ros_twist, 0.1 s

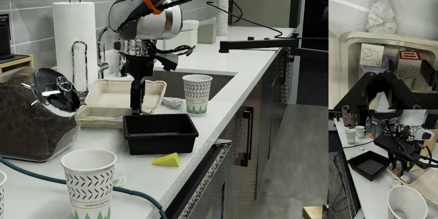R 554 493 32, -1 7 -100, -100 7 2, 47. Camera -614 445 385, 96 -2 -28, -2 -100 0

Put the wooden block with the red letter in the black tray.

twist: {linear: {x: -0.002, y: -0.002, z: 0.004}, angular: {x: 0.00, y: 0.00, z: 0.00}}
gripper: {position: 0.043}
